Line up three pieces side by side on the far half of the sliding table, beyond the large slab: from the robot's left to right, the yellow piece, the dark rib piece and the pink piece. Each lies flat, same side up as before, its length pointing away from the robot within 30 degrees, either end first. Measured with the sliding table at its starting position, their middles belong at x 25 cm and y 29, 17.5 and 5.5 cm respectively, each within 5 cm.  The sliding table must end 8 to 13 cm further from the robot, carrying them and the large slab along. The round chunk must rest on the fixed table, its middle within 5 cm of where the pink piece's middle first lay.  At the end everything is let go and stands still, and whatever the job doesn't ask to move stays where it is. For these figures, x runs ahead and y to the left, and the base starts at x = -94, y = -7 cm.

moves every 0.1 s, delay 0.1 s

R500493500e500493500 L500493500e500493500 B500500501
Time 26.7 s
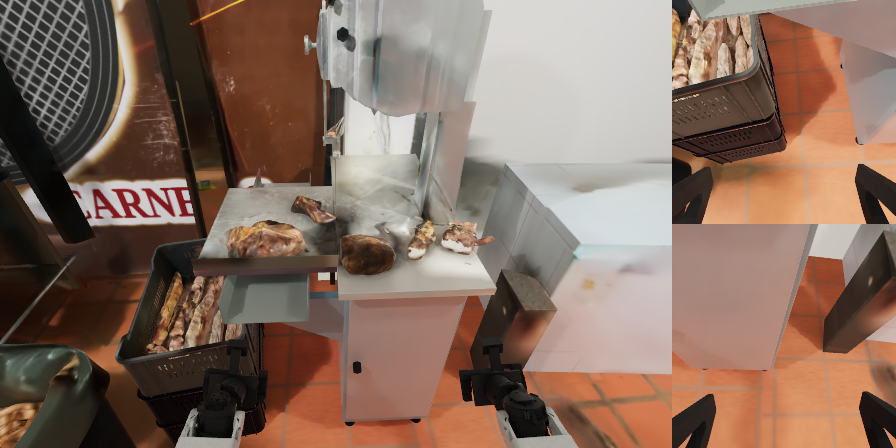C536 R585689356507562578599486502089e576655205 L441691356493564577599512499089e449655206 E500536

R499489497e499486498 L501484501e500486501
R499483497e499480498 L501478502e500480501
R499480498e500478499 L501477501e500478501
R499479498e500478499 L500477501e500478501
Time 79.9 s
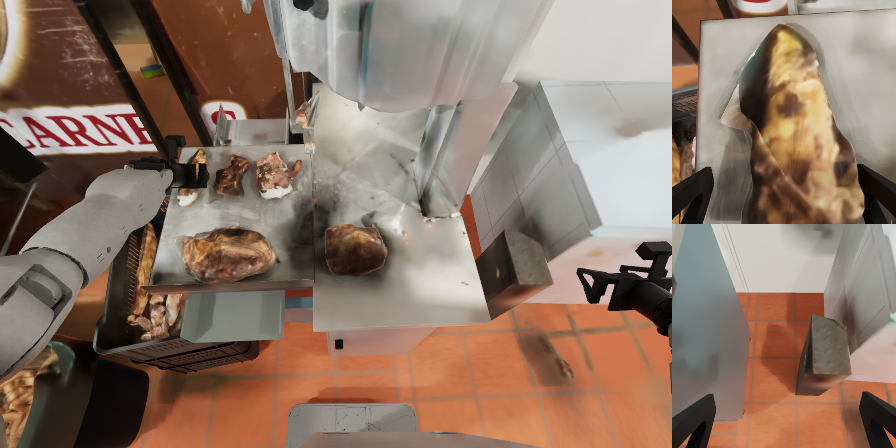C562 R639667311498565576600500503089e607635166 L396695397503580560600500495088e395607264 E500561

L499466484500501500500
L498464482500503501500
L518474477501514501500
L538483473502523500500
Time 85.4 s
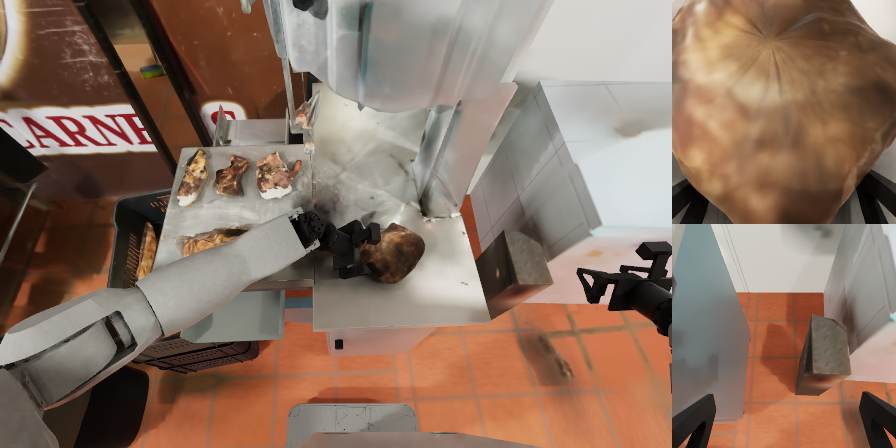C562 R639667311498565576600500503089e607635166 L522695331569573503504500400089e409623259 E500561

L551496488500487498500
L552495491500488497500e535525485
L552495492499489497500e539525485
L552496494499490497500
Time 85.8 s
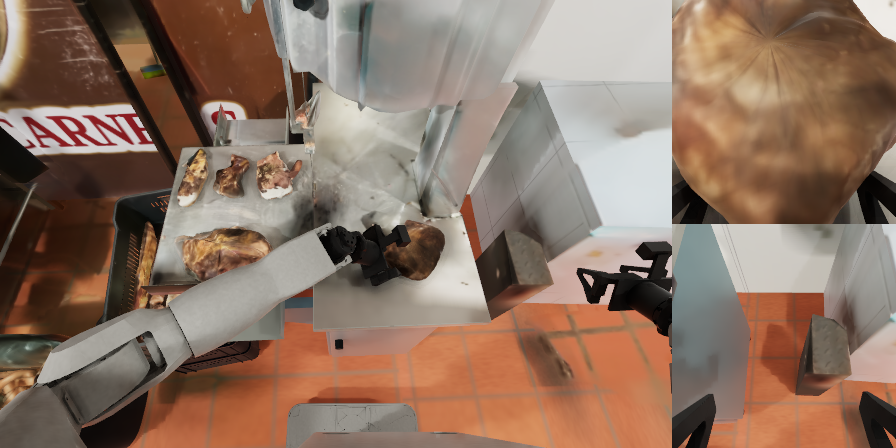C562 R639667311498565576600500503089e607635166 L537695330566573518525501403089e419631254 E500561

L552496497499491497500
L550495501499492497500
L549493504499492497500
L542493505499494498500
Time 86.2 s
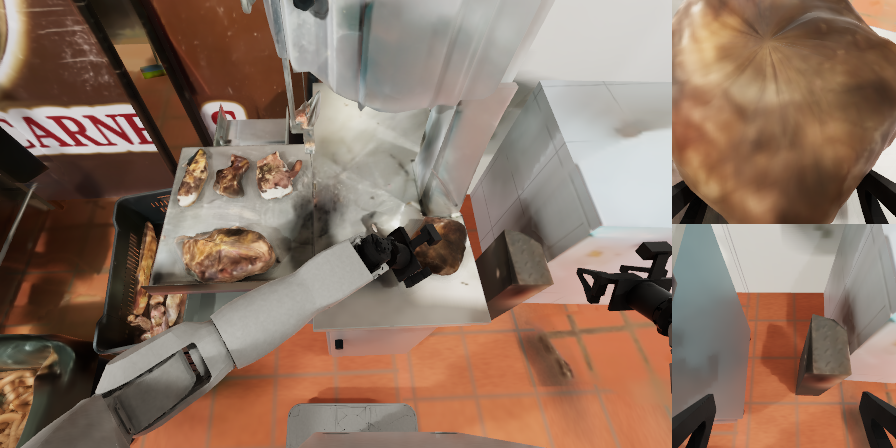C562 R639667311498565576600500503089e607635166 L552695331564572527537501407089e432638251 E500561

L536493504500496498500
L523494501
L512494500
L505495499
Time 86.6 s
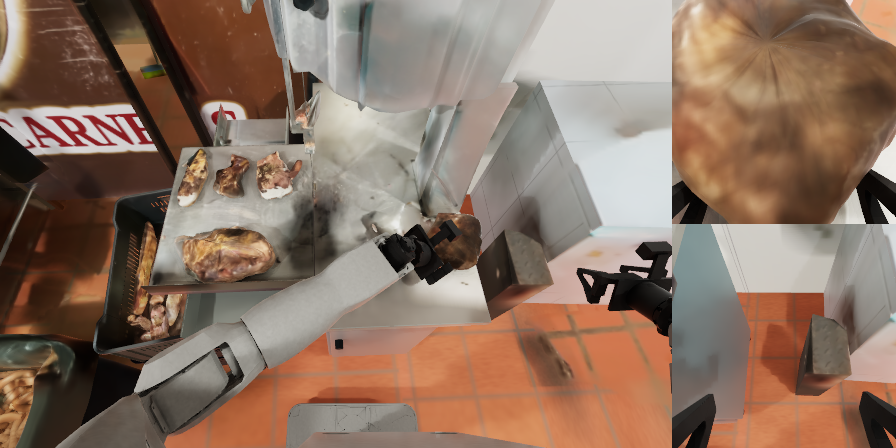C562 R639667311498565576600500503089e607635166 L563695333562572531544501410089e444640251 E500561

L504496499
L504496499
L503496500
L503496500
L503497499
L502497499
L502497500
L502497500
L502497499
L502498499
L501498500
L501498500
L501498499
L501498499
L500498500
L501498500
hold
hold
L500498500
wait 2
L489492494
L478486489
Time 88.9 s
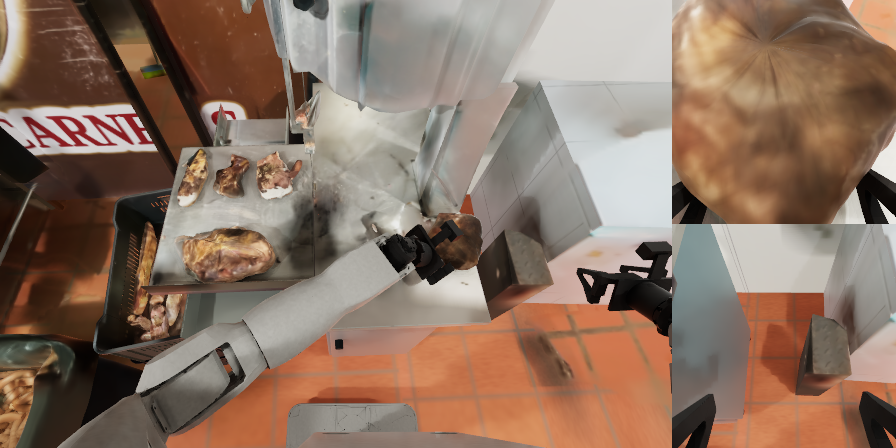C562 R639667311498565576600500503089e607635166 L564695333563571531544500410089e443641250 E500561

L459484483499498501468
L440490481498496504468
L424499480498493507460
L420504481497492509460
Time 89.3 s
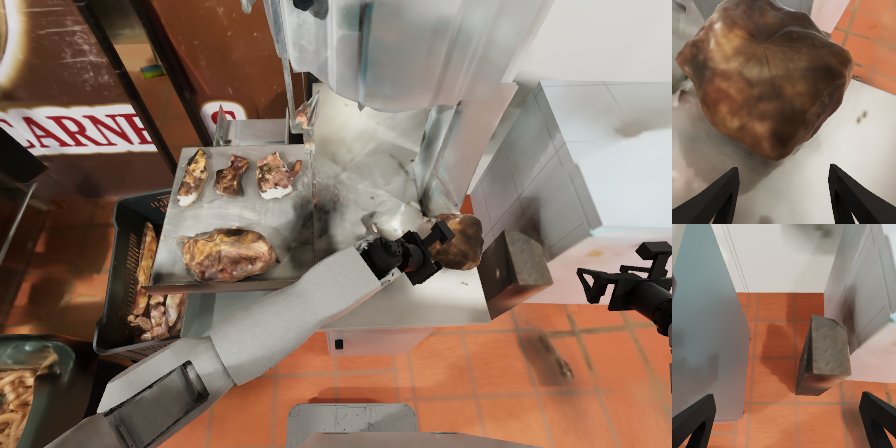C562 R639667311498565576600500503089e607635166 L553684325565569531545498411050e430640243 E500561

L421505478496492509460
L424502477497492508477
L425502478497492507500
L424505477496492508500
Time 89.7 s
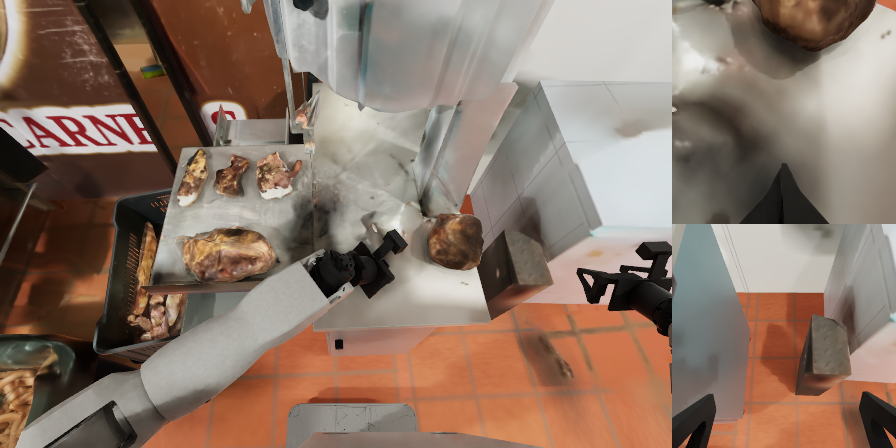C562 R639667311498565576600500503089e607635166 L525682318557575535554498416000e411636231 E500561

L422506476496492509500e446469471
L423504476496493508500e446464473
L420503476496493508500e446459472
L415500479497492509500e447454470
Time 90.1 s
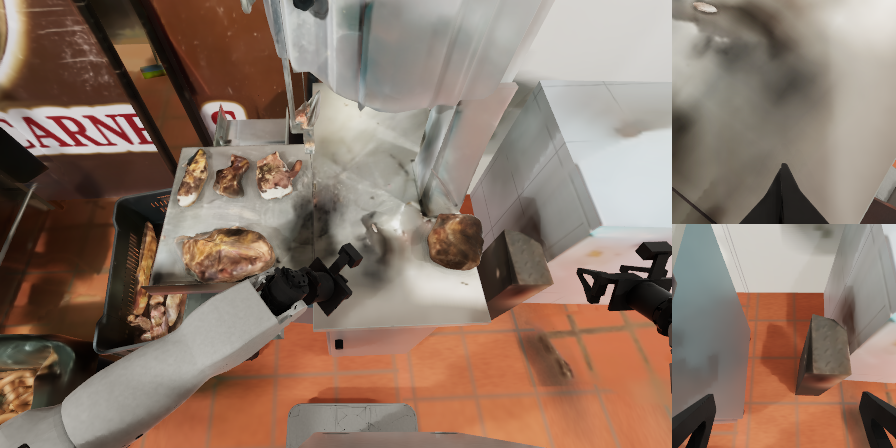C562 R639667311498565576600500503089e607635166 L501682310549580535561497421000e393627220 E500561

L419504476496492509500e451453472
L424506475495493508500e455451475
L443516486496495507500e472467486
L461525498498497506500
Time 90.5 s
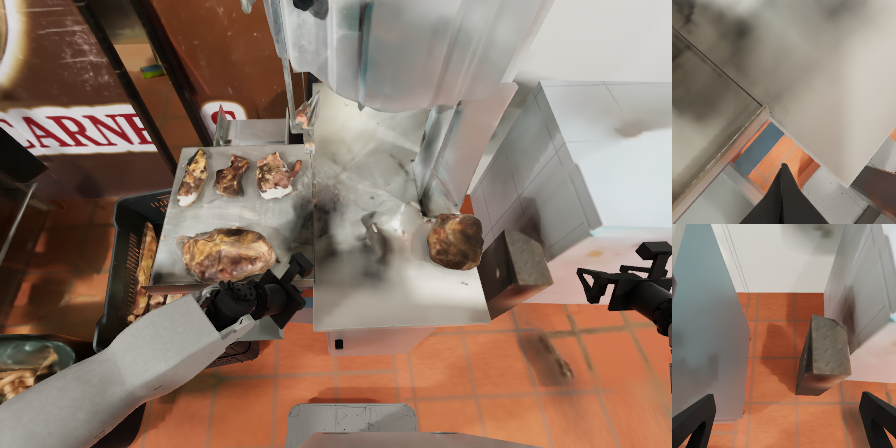C562 R639667311498565576600500503089e607635166 L476683303541584535568497427000e378614212 E500561

L481530508500498504500
L491532511
L494520508
L492507506
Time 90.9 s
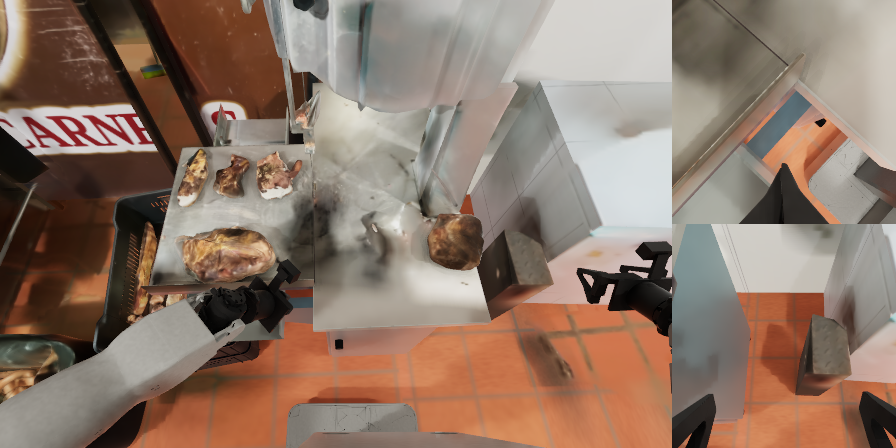C562 R639667311498565576600500503089e607635166 L471694304539585535569498428000e377613211 E500561

L492501502e497494504
L491500502
L490501502
L490501502500499503500
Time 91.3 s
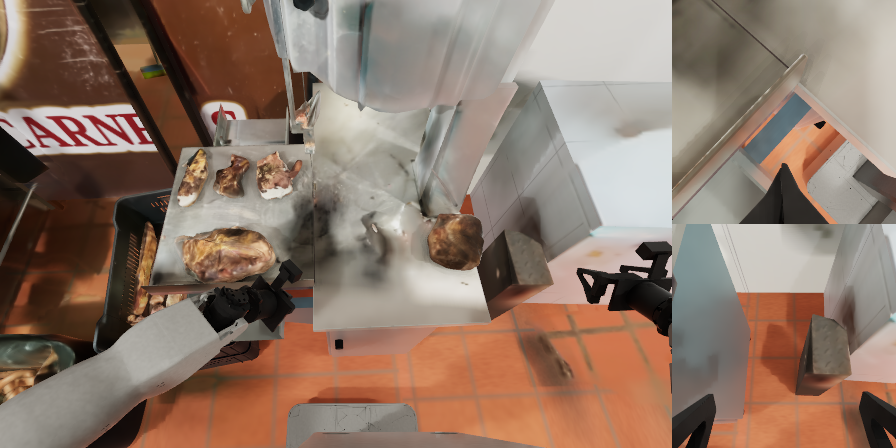C562 R639667311498565576600500503089e607635166 L471694305539585535569498428000e378614212 E500561

L493500502
L495500501
L497500500
hold
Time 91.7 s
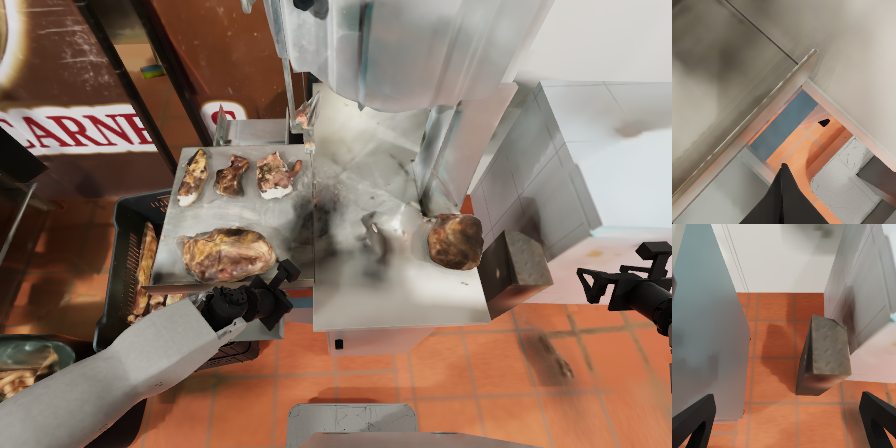C562 R639667311498565576600500503089e607635166 L470694305538585536570499428000e377613212 E500561

hold
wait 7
L500498506
L500498511
L500498515
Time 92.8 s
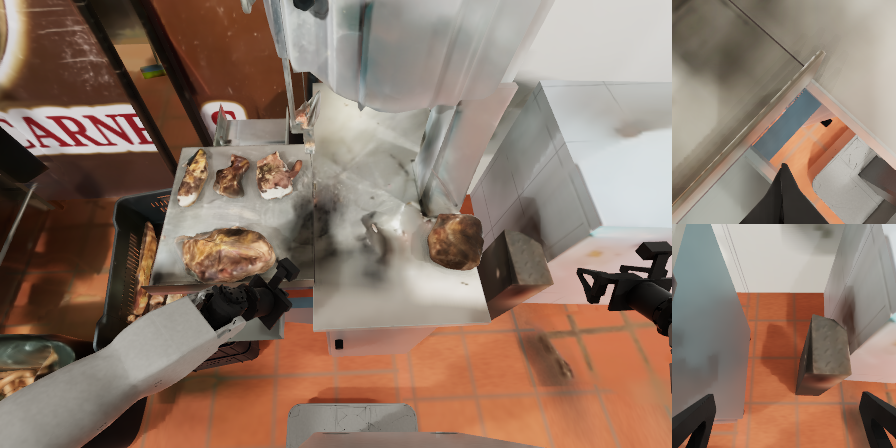C562 R639667311498565576600500503089e607635166 L469694307537586536570500428000e377613213 E500561

L500499515
L502499514
L502499514e501498515
L502498514e501497516
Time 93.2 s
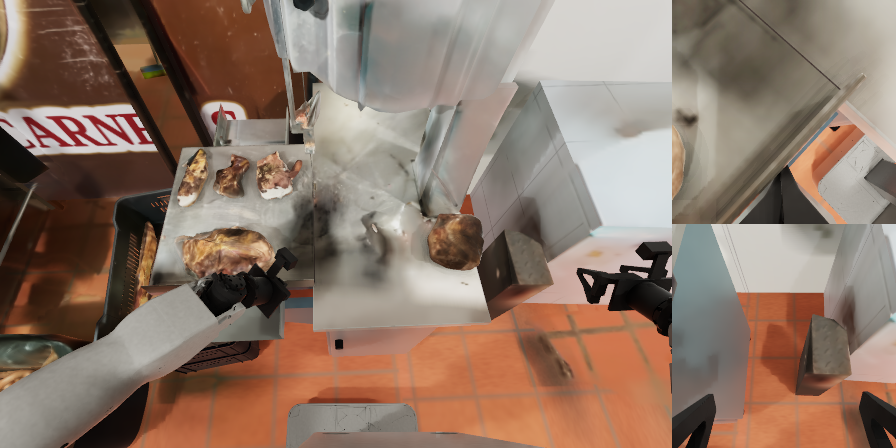C562 R639667311498565576600500503089e607635166 L468695312537586536570500429000e379614216 E500561

L500496517
L498495522
L496496526
L495496531503499501500
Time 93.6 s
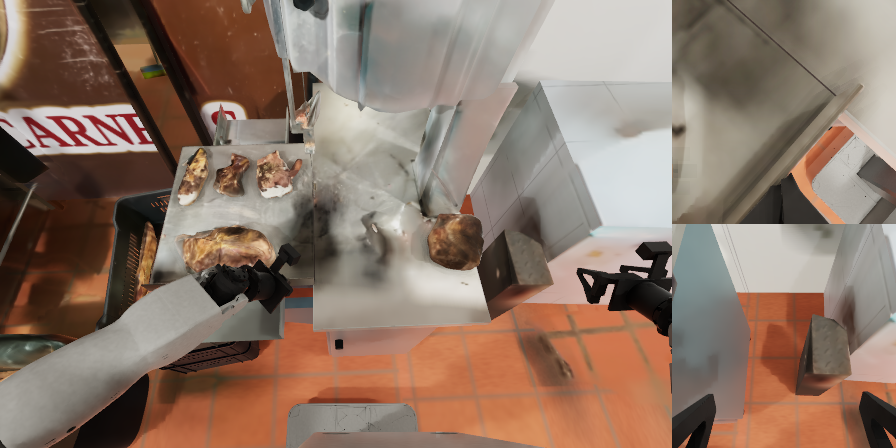C562 R639667311498565576600500503089e607635166 L470695314539587532569496427000e379614221 E500561

L495496533504499501500
L495495534503499501500
L495496533503499502500e505498521
L496496524503499502500e502495517
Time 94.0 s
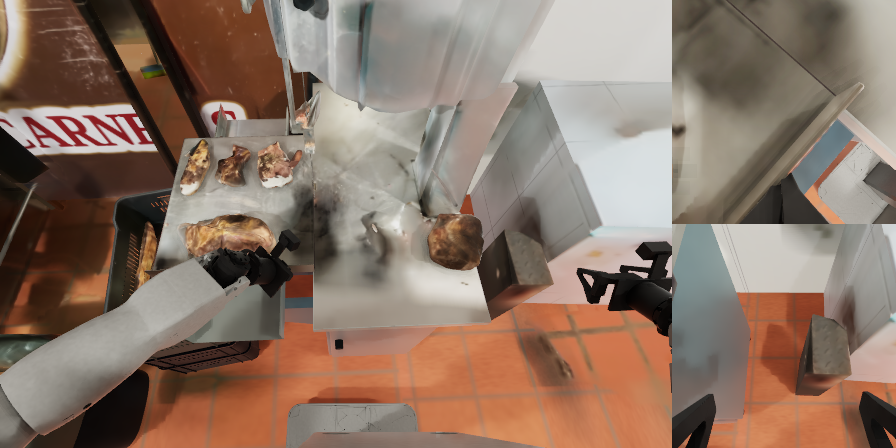C562 R639667311498565576600500503089e607635166 L469695323539586532568496427000e382615226 E500561

L495494523503498501500
L496494522
L498496520
L497496517
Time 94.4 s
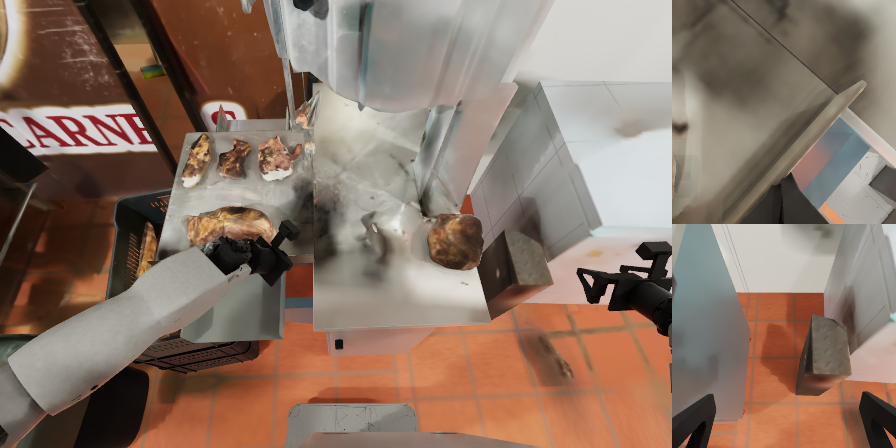C562 R639667311498565576600500503089e607635166 L469695329538586533569497428000e383615231 E500561

L497496516503499501500
L498496514e500494511
L498496514e500493512
L497494517
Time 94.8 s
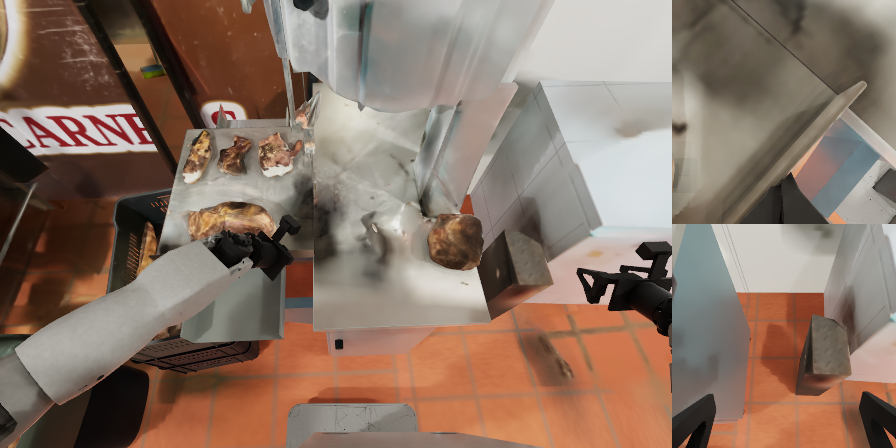C562 R639667311498565576600500503089e607635166 L469696332538586533569497428000e384615234 E500561

L497494516
L496494517503499501500
L496494515503499501500
L496494512503499501500
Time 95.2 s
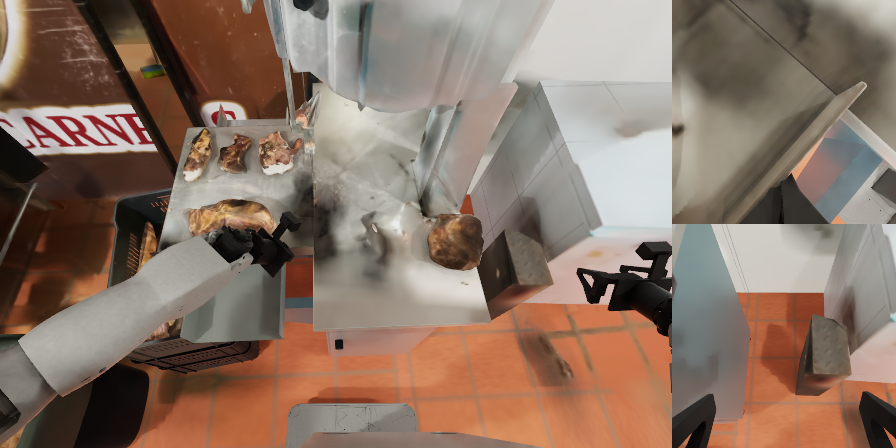C562 R639667311498565576600500503089e607635166 L469696334538587532569497428000e384614236 E500561

L497494510
L498494508
L498494509
L498494509
L497495508
L497495507
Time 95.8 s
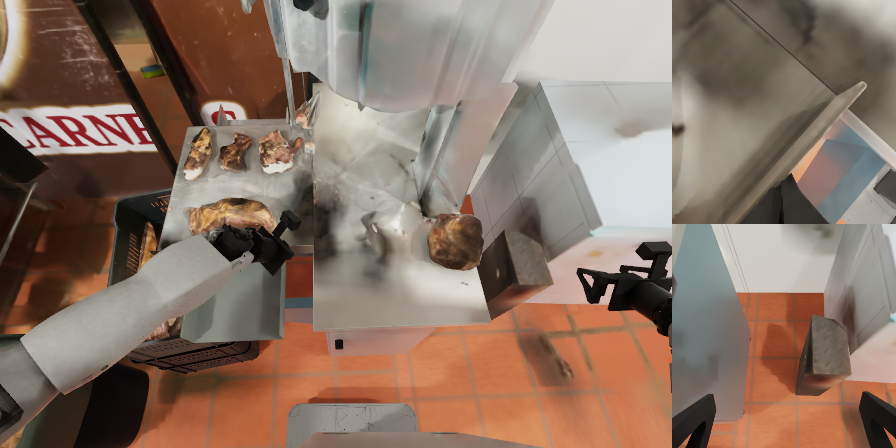C562 R639667311498565576600500503089e607635166 L469696335538586533569497428000e384615236 E500561

L498495506
L499495505
L500495503
L501496502
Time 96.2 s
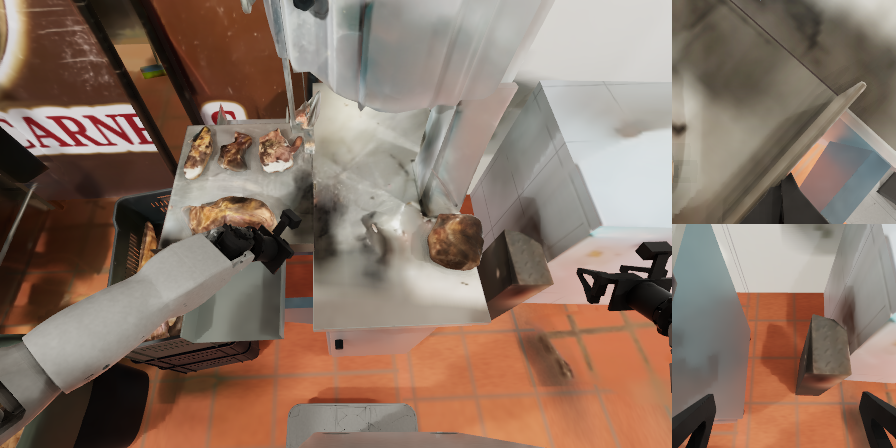C562 R639667311498565576600500503089e607635166 L469696336538586534569498428000e385615237 E500561

L501497501
L501498500
L501498499
hold
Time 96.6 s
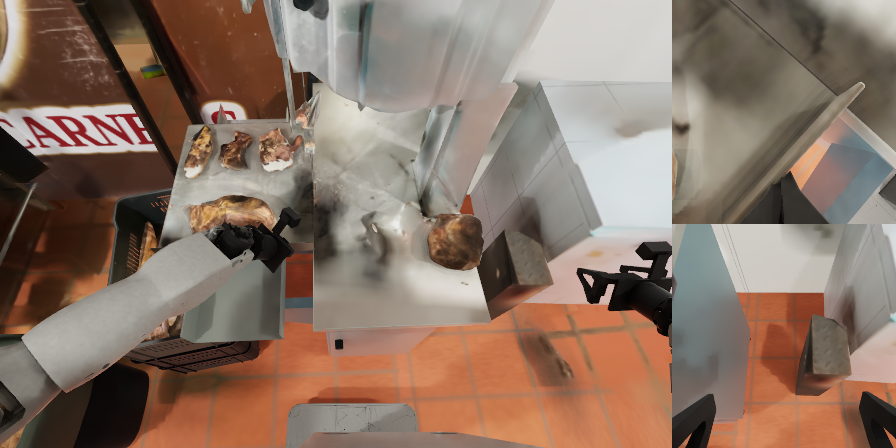C562 R639667311498565576600500503089e607635166 L469695337537586535569499428000e384614236 E500561

hold
L501494487
L501488475
L501477457499501500540
L502475440497501500540
L503474431495502500540
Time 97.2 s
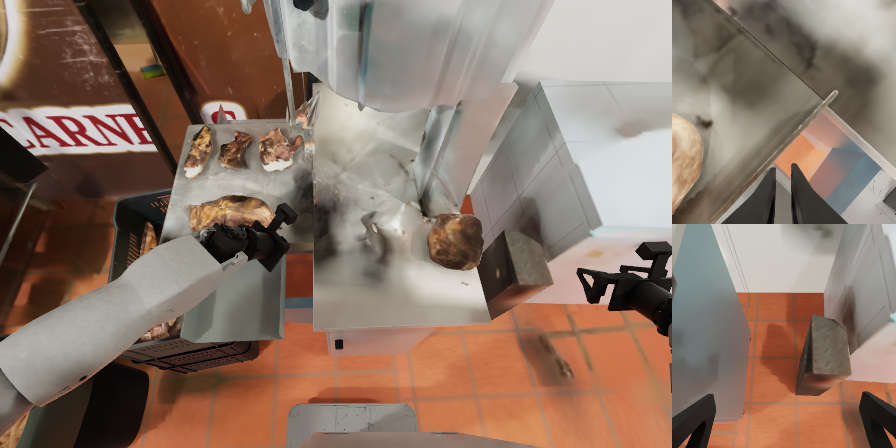C562 R639667311498565576600500503089e607635166 L468686336537583541571503429010e381612233 E500561

L503475430494502500540
L503478443495502500540e476468481
L502483455496502500530e481471488
L500495472496502500513
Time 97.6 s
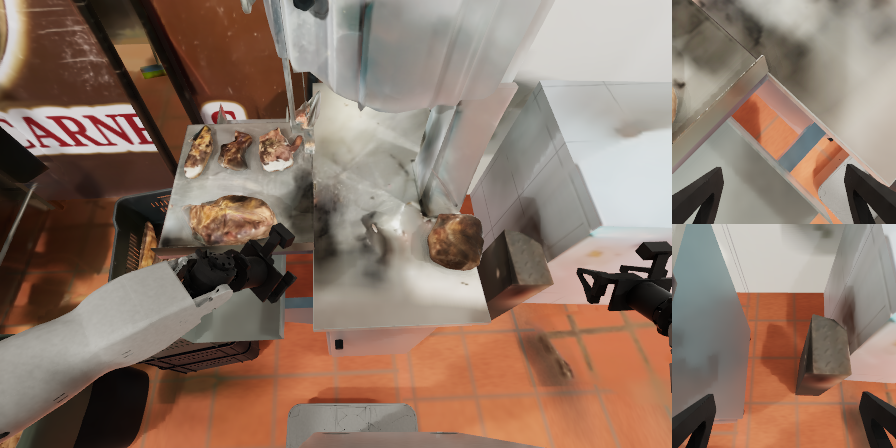C562 R639667311498565576600500503089e607635166 L470671315538584540571502429076e370601223 E500561

L499502485497501500500
L501508486496501500500
L504508486496501500500
L503509486496501500500
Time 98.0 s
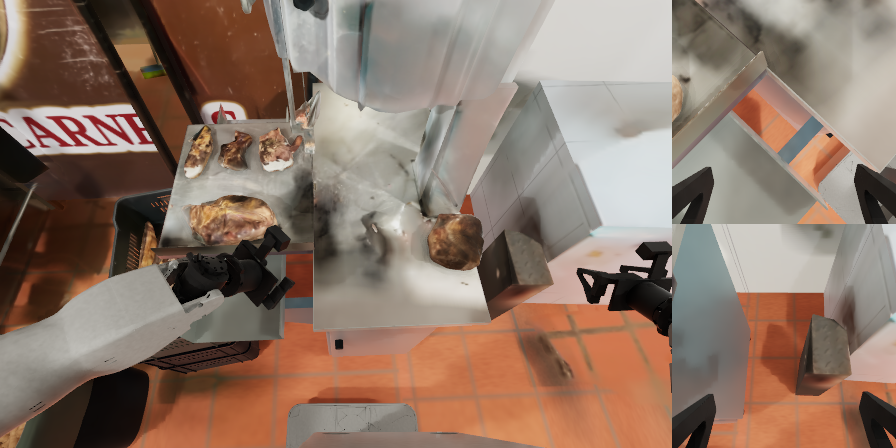C562 R639667311498565576600500503089e607635166 L468668312538583540570502429088e367596222 E500561

L504509485495502500500
L503506489496501500500
L501502494
L501501497
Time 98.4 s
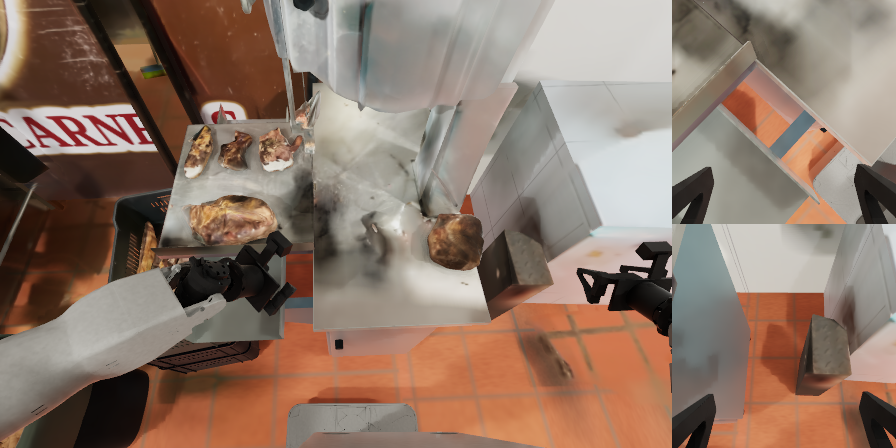C562 R639667311498565576600500503089e607635166 L469670309538585537570500428088e367597221 E500561

hold
hold
hold
hold
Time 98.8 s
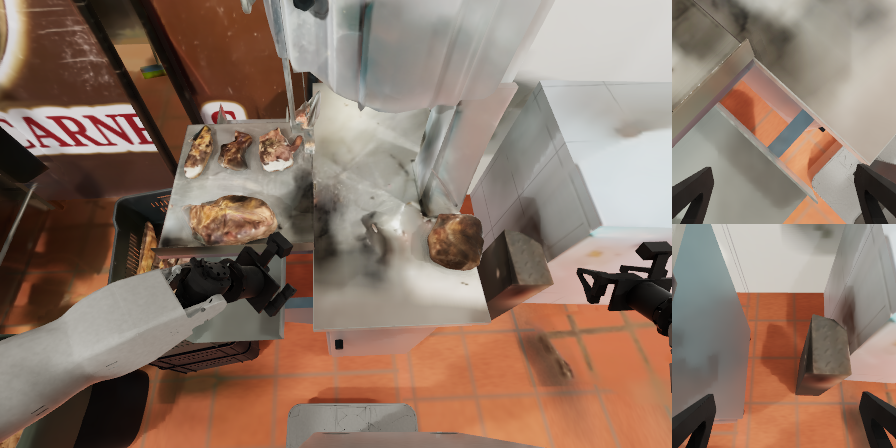C562 R639667311498565576600500503089e607635166 L469670309538585537570500428088e367597221 E500561

hold
hold
hold
hold
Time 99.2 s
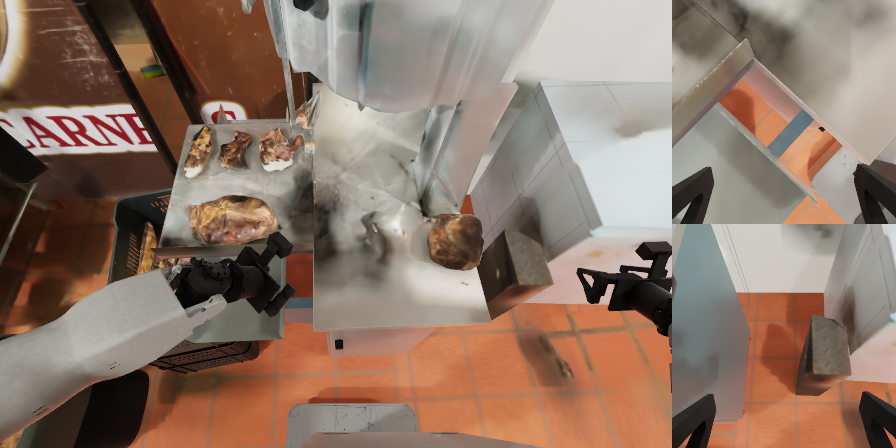C562 R639667311498565576600500503089e607635166 L469670309538585537570500428088e367597221 E500561

hold
hold
hold
hold
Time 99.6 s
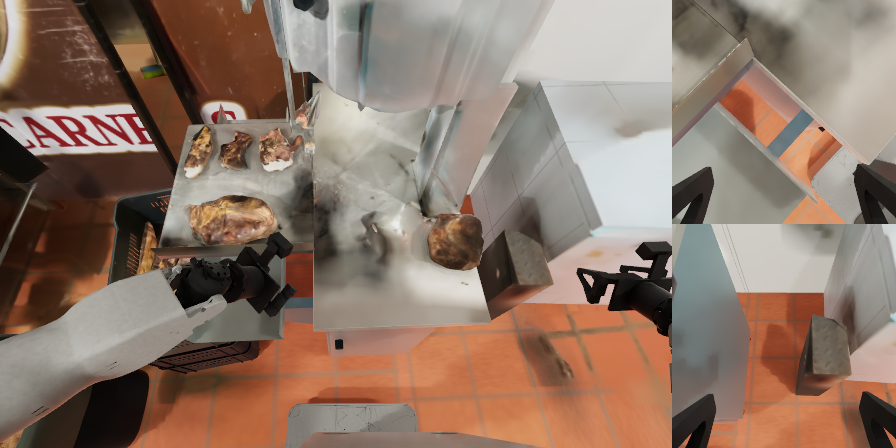C562 R639667311498565576600500503089e607635166 L469670309538585537570500428088e367597221 E500561

done
